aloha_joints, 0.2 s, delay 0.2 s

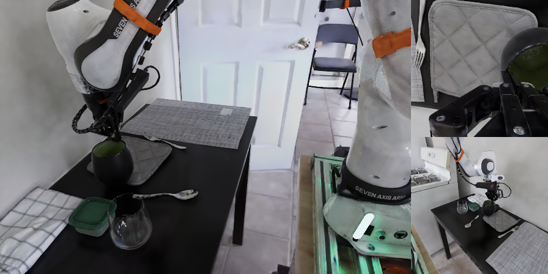R joints 12 23 -10 -115 -14 139 12, 615 -18 129, 4 -22 -98, -1 98 -22, 6. Camera 182 508 511, 27 -81 -52, -95 -31 -2
[0.202, 0.403, -0.176, -2.005, -0.247, 2.424, 0.212, 0.06]

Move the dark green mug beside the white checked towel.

[0.230, 0.471, -0.151, -1.911, -0.222, 2.346, 0.238, 0.00]
